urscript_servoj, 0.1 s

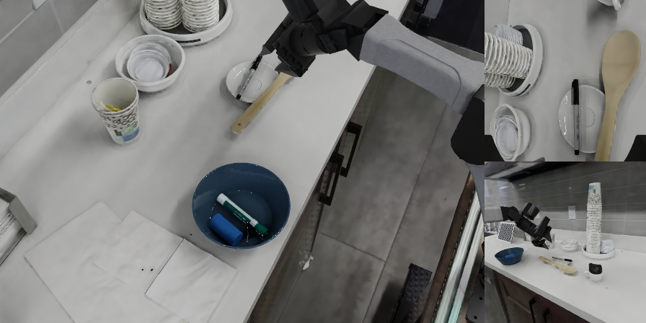R joints -14 122 121 -45 16 75, 554 -139 137, 58 -42 -69, -78 -7 -62, 42. Camera 254 554 895, 26 -49 -83, -89 -47 0
servoj([-0.2373, 2.1305, 2.1112, -0.7831, 0.2747, 1.3016])
rq_move(111)

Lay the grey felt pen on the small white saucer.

servoj([-0.2376, 2.1442, 2.1293, -0.7948, 0.2742, 1.3016])
